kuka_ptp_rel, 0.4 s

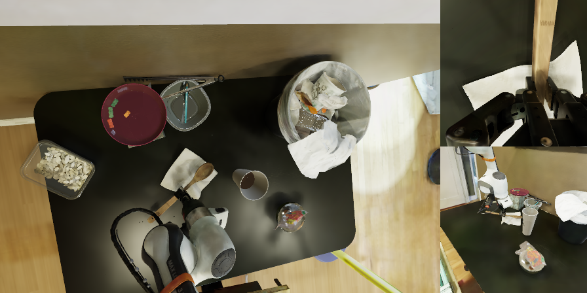R joints 0 36 15 -127 70 179 -8, 552 103 44, 27 23 -94, 74 57 35, 16. Camera 760 121 840, -6 -20 -98, -5 -98 21

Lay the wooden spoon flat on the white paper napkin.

PTP_REL {A1 -0.98, A2 0.63, A3 0.83, A4 -0.12, A5 0.10, A6 0.13, A7 -0.71}
GRIP(0.2)
